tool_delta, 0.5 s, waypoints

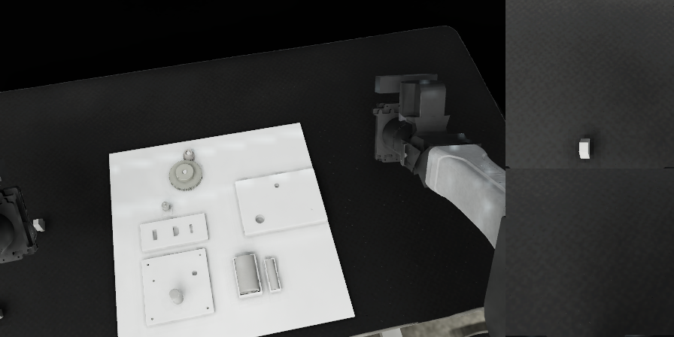R 243 732 419, -4 74 68, 100 0 6, 10. L -366 673 224, -17 75 65, 97 2 22, 28. Camera 763, 0 89 46, 100 0 0

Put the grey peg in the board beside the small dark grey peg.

R500500500500500500490 L483498528498496499501
